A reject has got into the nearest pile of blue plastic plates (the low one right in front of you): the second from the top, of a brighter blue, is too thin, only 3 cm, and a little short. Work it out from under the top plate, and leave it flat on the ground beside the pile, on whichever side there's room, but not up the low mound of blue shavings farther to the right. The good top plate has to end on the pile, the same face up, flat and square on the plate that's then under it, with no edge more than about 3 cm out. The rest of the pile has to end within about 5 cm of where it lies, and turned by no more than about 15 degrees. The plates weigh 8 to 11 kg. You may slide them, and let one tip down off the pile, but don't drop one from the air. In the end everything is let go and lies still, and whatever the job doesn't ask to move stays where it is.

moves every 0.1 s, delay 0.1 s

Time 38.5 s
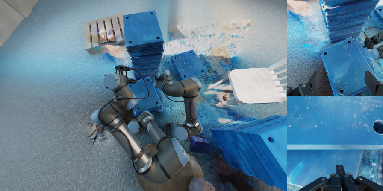C573 R528794390467594500467488594001 L456651331503587549600502490088

R505497485498500499500
R505497485
R505497485498500499500
R505498484
R504497486498500500500
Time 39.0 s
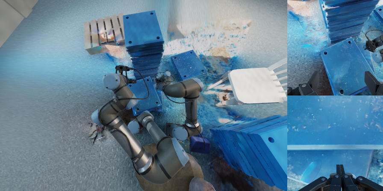C573 R530793383468595498467491594001 L456651331503587549600502490088

R504498486
R504497486498500500500
R505498484
R505497485498500500500
R505498485
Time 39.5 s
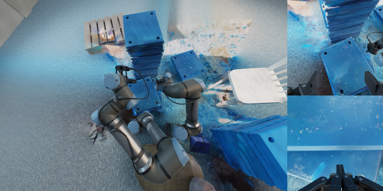C573 R532793376468595495467494594001 L456651331503587549600502490088

R505498485498500500500
R505498484498500499500
R504498486
R505498485498500500500
R504498485
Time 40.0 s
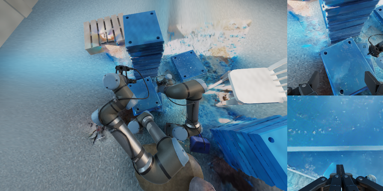C573 R534793369469595492467497594001 L456651331503587549600502490088

R505497485498500500500
R505498485
R505498485498500499500
R505499484
R504498485498500500500
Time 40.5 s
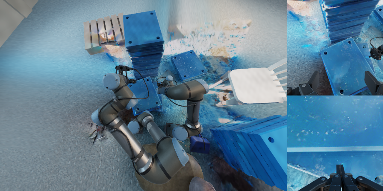C573 R536793362470595489467500594001 L456651331503587549600502490088

R504498485
R504498486498500500500
R505498485
R505498485498500499500
R505498484
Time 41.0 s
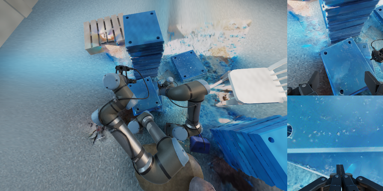C573 R538793355470594486467503594001 L456651331503587549600502490088

R505498485498500499500
R505499484
R504498485498500500500
R504499485
R504498486498500500500
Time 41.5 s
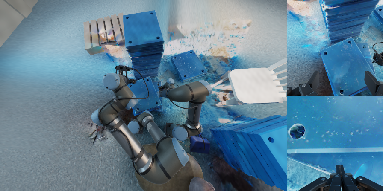C573 R540793348471594483467507594001 L456651331503587549600502490088

R505499485
R505498485498500500500
R505498484
R505498484498500500500
R505498484
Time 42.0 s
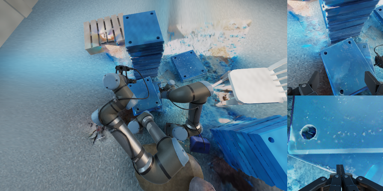C573 R543793341472594480467510594001 L456651331503587549600502490088

R505498485498500499500
R504498486
R504499487498500499500
R503499488
R503499489498500500500
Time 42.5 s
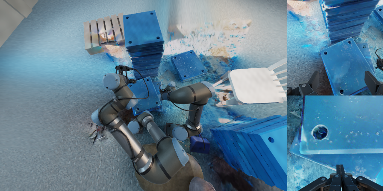C573 R545793334473594478467513594001 L456651331503587549600502490088

R503498490
R503498491
R503498492
R502499493499500500500
R502499494
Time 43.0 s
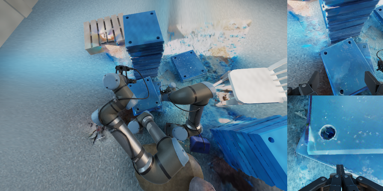C573 R546793330473593476467515593001 L456651331503587549600502490088

R502499494
R502498495
R501498496
R501498497
R501499497
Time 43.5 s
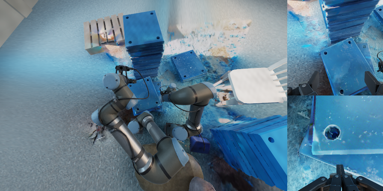C573 R547793327473593475467516593001 L456651331503587549600502490088

R501499497499500500500
R501499497
R501498498
R501498498
R501499498
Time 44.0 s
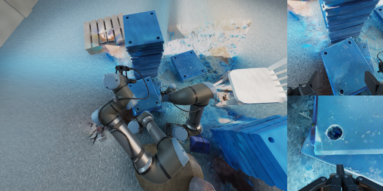C573 R547793326473593474467517593001 L456651331503587549600502490088

R500499498
R500499498
R501499497
R501499497
R501498498
